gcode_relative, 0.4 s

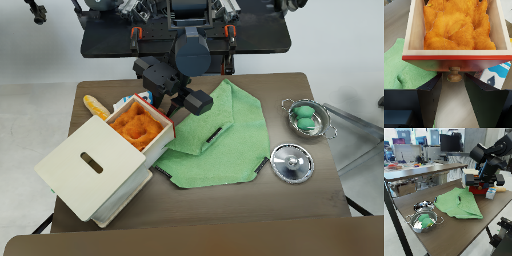R 477 -31 59, 43 -36 -83, -64 -77 0, 34. Camera 776 36 563, -45 0 -89, 0 100 0

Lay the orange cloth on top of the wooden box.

G91 G1 X-1.5 Y1.0 Z23.6 A0.0 B0.1 C-0.1 S34.1
